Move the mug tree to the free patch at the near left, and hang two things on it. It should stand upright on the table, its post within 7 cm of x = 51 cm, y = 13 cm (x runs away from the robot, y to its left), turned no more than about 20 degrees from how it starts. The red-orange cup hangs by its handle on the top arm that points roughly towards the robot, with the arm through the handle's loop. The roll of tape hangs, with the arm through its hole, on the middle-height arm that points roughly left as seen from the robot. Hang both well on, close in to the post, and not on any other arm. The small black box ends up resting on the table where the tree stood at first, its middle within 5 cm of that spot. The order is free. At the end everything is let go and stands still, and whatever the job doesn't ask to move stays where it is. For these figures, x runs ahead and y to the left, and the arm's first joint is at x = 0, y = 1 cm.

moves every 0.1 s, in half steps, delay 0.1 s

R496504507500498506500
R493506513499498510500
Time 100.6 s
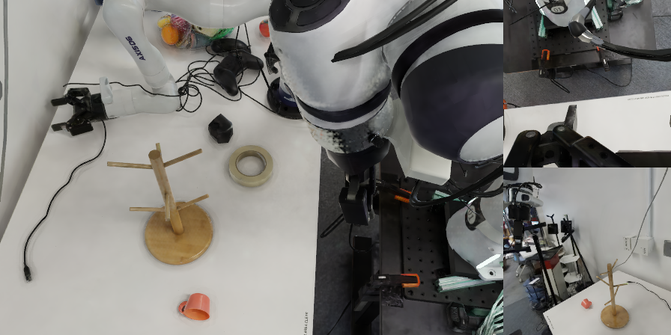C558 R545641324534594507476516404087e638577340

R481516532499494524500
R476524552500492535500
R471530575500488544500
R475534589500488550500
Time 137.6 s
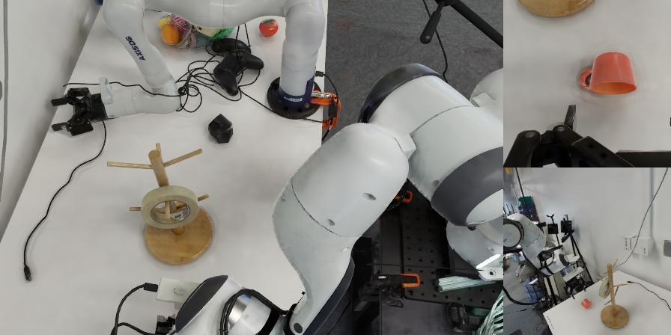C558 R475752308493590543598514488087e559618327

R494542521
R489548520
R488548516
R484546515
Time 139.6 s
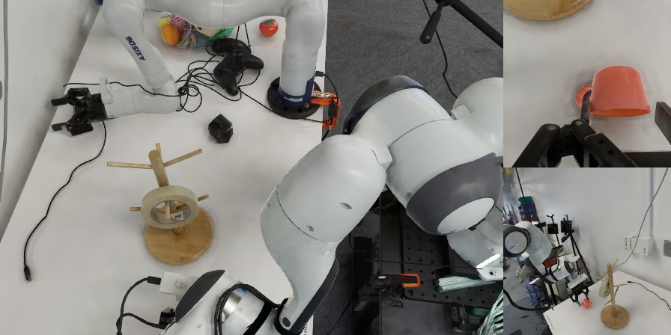C558 R474763315495590544598512487057e556625327

R498502496501500501460
R503504497500500500460
R506504497500502500460
R506504497
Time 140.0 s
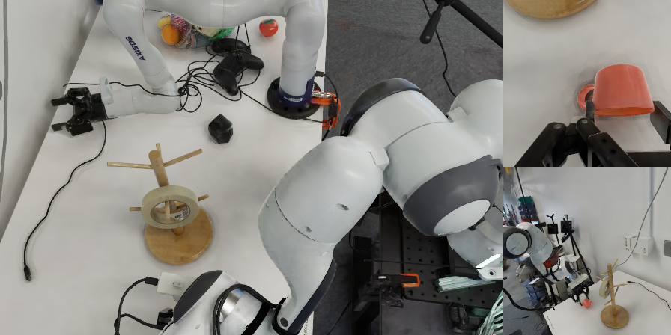C558 R473763314494590544598513487056e555626327

R506504497
R506504497
R506504497
R506504497
R506504497
R506504497
R506504497
R506504497
R506504497
R506504497
R506504497
R506494497
R506484497
R510454504497506509490
R513422509496512516490
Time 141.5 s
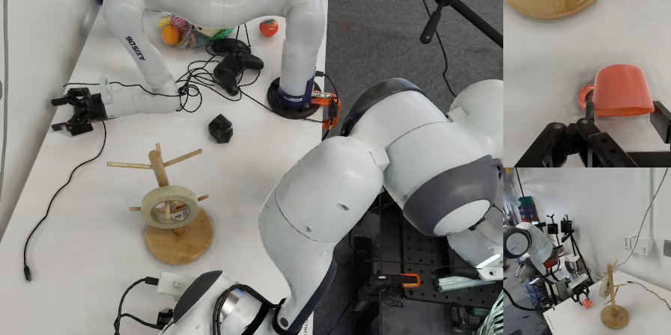C558 R473763314494590544598514486056e556624328

R526386527494518527490
R544354547494524536490
R547374549497518527490
R566368564495522528490
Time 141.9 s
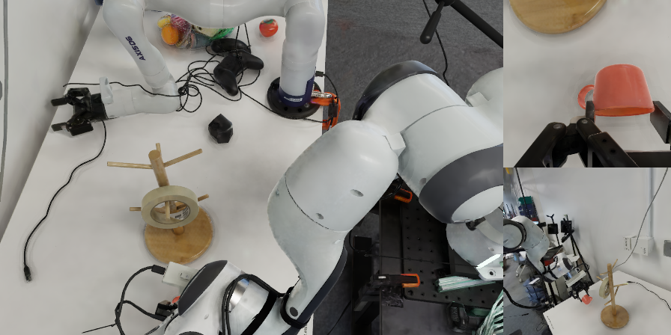C558 R472751316485589543593527476056e561615329

R577366572494524533490
R588358582494528538490
R579386568495522528490
R584380568494522530490
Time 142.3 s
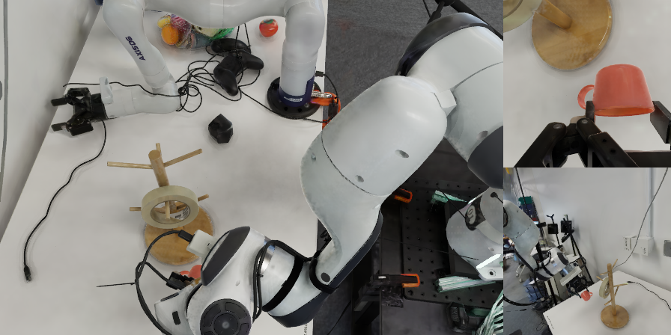C558 R477736325475587543584541465056e571601333

R584376568493524534490
R586364578493528540490
R576390563494522530490
R576388563494522533490
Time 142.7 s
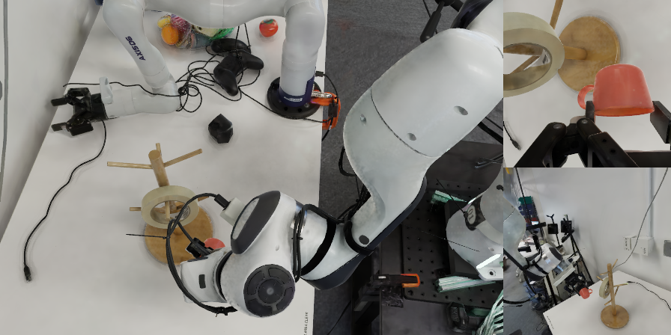C558 R483722334466583545571554455056e584590336

R574386564493524537490
R572380570491526541490
R570376574490526546490
R565378574489526547490
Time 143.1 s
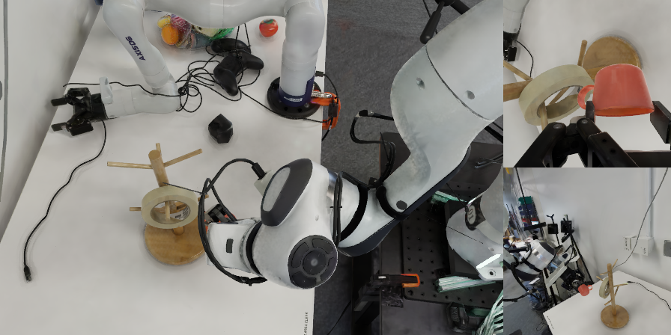C558 R488708342457576548554565446056e598582341

R560384573490526548490
R553396572487526549490
R545404569489526550490
R536416564490524548490
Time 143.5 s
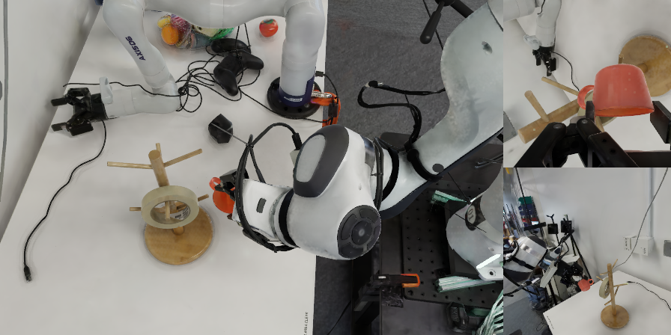C558 R491694352445566550529572437056e612578345

R528426561492524550490
R519438553492524550490
R510448548490522551490
R505462535493518546490
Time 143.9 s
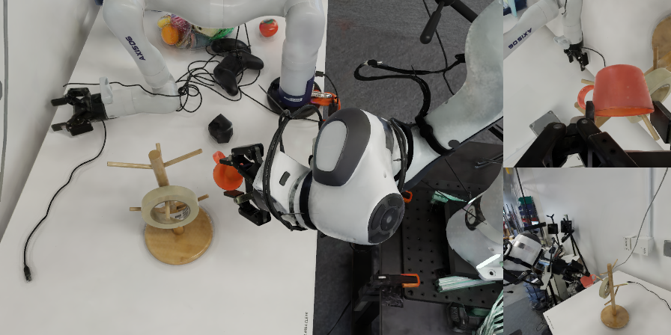C558 R491686358435554554504573432056e618577346

R505472527496516537490
R503480520495514531490
R505486513498510523490
R505490510499508518490
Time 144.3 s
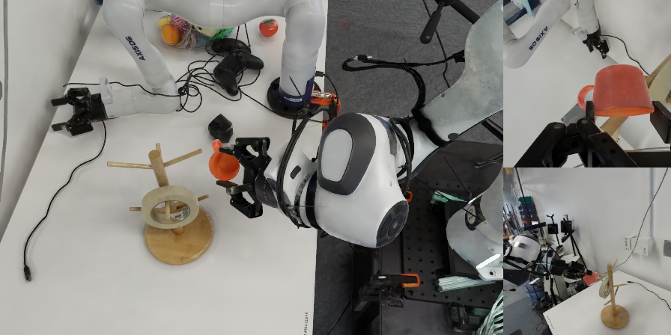C558 R489684361430544557487570429056e617577346

R503492508501506517490
R506492508502506513490
R507492507502504507490
R510490507
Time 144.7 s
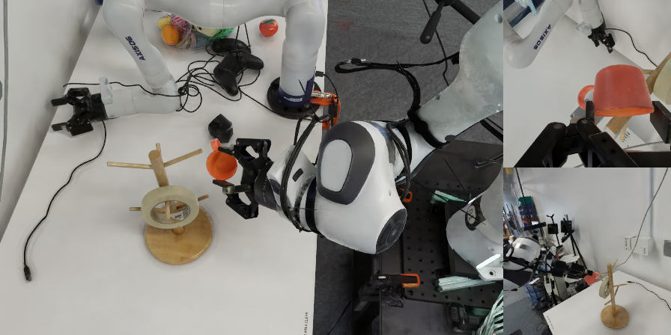C558 R488684361429541558482568429056e616577345

R510488507
R509486508
R509486508
R509488505
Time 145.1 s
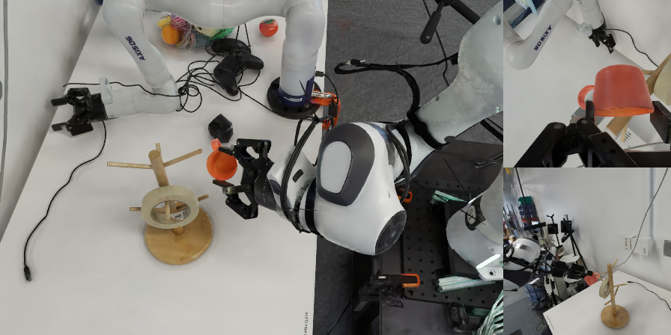C558 R488684361429541558481568430056e616577345

R509490503
R510490501
R510492501
R510496501
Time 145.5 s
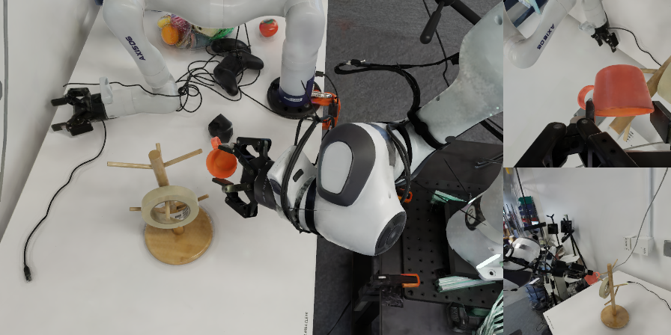C558 R488683362429540559481569430056e616577345

R509498503
R506500503
hold
hold
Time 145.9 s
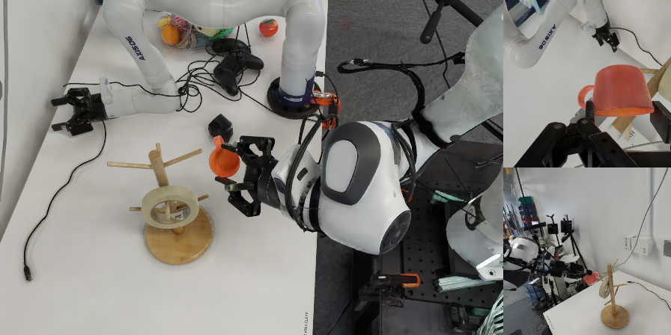C558 R490683362429539559480569430056e618577346

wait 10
R494504497
R491506497
R483510495
R477514495
R473514494
R470514494
R469514493
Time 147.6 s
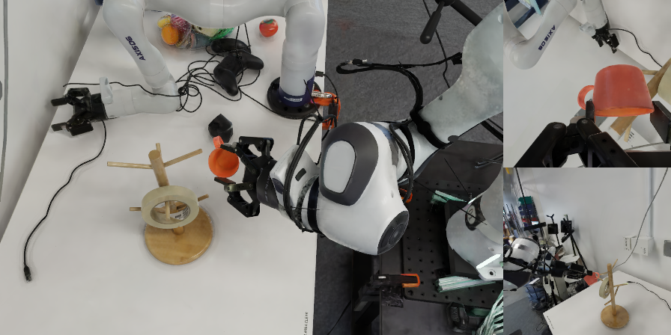C558 R489684362429540559481569430056e616577345

R467514491500498503490
R471512492
R473512494
R476510494
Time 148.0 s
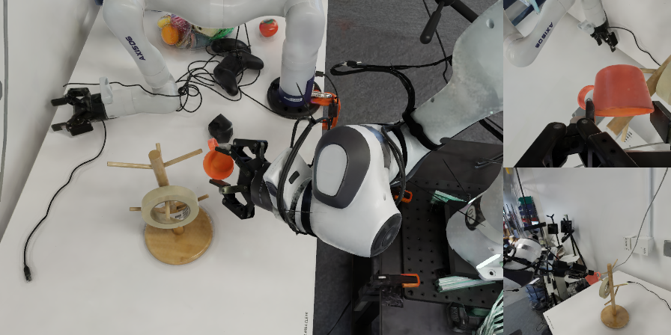C558 R486685361429539558481569431056e614577345

R479508494
R481506494
R484506493
R486506495
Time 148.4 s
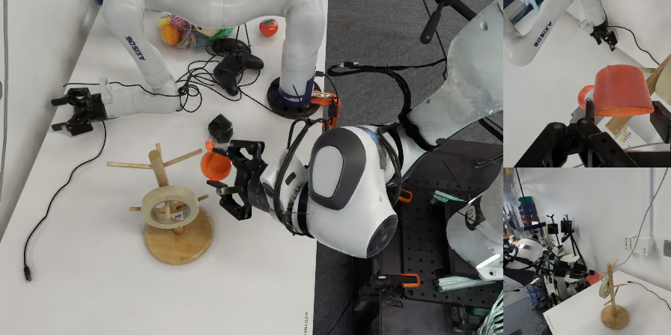C558 R485685361429539558481569430056e612578345

R487506496
R491506497
R496504499
hold
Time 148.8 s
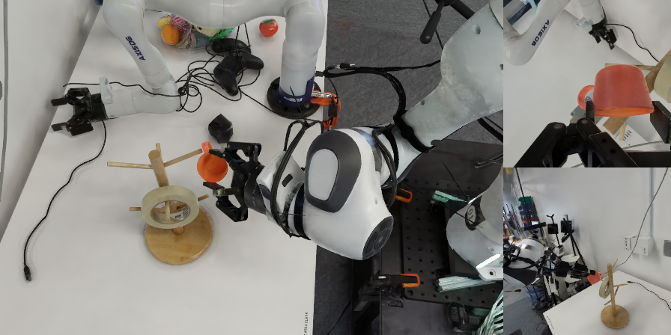C558 R483686361429539558480569430056e610578344

hold
hold
R503496500
R503496500
R503496500
R503496500
R503496500
R503496500
R503496500
R503496500
R503496500
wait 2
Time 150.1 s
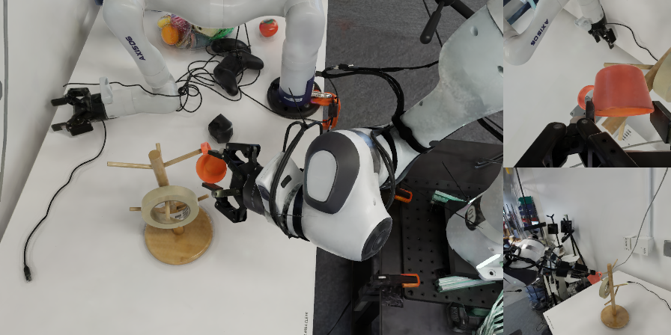C558 R483686360428539558480569430056e610578344

hold
R503502503
R504502501
R503502503
R501504501
R500504503
R494506500
R489508500
R483510498
R476514497
R463518496
R452524493
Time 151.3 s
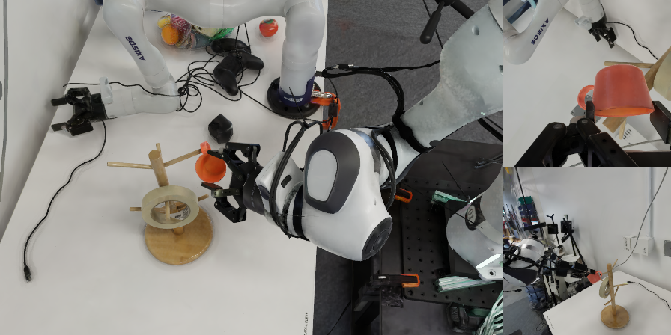C558 R483685360428539558480568430056e609578344

R440530491
R436532489
R440532491
R445532492
